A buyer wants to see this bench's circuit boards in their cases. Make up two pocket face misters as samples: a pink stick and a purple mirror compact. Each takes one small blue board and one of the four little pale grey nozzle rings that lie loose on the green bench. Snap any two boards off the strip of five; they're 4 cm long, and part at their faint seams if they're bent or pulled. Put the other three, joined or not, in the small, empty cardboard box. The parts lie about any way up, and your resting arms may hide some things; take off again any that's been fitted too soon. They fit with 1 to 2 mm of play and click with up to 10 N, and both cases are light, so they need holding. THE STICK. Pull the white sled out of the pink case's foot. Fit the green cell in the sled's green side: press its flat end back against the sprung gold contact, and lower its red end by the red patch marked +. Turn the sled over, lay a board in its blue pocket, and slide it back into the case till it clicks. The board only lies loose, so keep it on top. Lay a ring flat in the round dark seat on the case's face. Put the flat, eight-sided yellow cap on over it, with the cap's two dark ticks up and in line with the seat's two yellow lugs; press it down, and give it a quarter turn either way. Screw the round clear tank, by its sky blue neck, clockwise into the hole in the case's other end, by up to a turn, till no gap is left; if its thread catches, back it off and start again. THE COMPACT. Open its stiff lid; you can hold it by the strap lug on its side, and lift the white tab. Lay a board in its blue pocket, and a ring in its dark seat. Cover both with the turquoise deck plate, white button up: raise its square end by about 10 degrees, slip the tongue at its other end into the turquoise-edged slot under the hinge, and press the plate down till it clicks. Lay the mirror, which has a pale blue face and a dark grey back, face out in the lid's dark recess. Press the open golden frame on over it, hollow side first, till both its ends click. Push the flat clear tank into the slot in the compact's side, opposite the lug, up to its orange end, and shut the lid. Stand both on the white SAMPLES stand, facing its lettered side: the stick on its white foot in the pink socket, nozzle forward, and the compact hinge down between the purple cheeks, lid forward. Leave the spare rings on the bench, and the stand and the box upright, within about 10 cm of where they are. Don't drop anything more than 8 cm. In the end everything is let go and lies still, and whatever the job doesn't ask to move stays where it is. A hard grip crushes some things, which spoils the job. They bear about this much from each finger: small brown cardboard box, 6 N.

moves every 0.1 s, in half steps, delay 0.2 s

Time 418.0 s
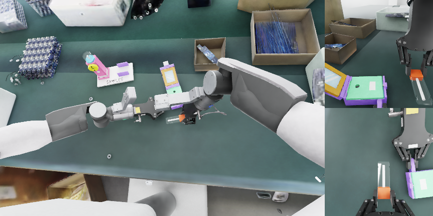C568 R489672300457590495492502600023e563580246 L473684316589541520522499403010e357610267

R543500562502494500490e483512523
R539504566502494500490e475516531
R533506564502494500490
R531510567500494500490
R525512571500494500490
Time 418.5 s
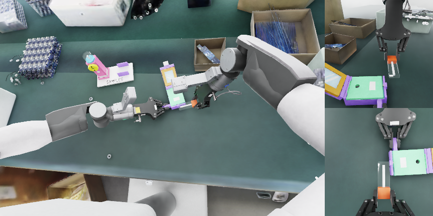C568 R500673314458590493486501599023e559582252 L473684316589541520522499403010e357610267

R521512563500494500490
R511514554
R506518548502498500490
R502516538502496500490
R501512528
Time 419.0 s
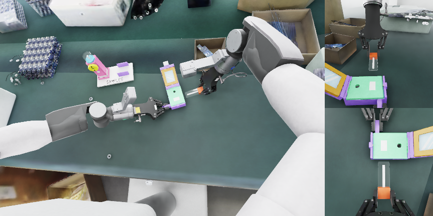C568 R507677329459591491480501598023e548586263 L473684316589541520522499403010e357610267

R497510522
R495510518e467500524
R495510516500498502490e469498522
R503506516
R499502516
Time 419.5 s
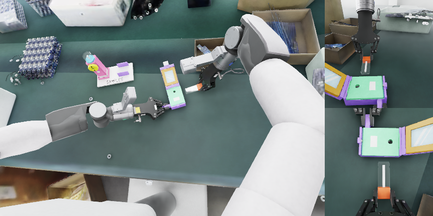C568 R506681333458590490479501598023e541588268 L473684316589541520522499403010e357610267

R496502508
R494504508
R494506510
R494504508
R496500504
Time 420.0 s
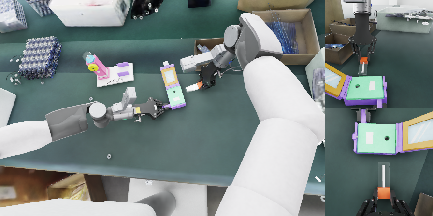C568 R506682336459591490478501598023e536589270 L473684316589541520522499403010e357610267

R498498504e492494506
R498498504e492494506
R502496506
R498492506
R498496504
